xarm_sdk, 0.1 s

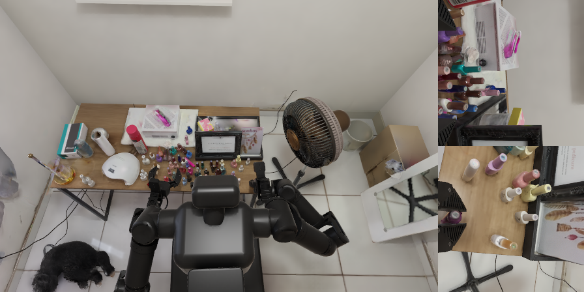R 290 -217 84, 48 7 -87, 13 -99 -1, 16. L 375 244 125, 95 -12 -29, -14 -99 -3, 108. Camera -197 -9 1361, 49 -1 -87, -3 -100 0
right.set_servo_cartesian([290.0, -216.7, 84.3, -179.6, -29.2, 7.1])
right.set_gripper_position(128)
left.set_servo_cartesian([374.9, 244.3, 124.6, -173.2, -73.3, -14.3])
left.set_gripper_position(850)

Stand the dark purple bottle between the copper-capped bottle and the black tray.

right.set_servo_cartesian([294.3, -217.8, 93.4, -179.9, -30.2, 7.3])
right.set_gripper_position(0)
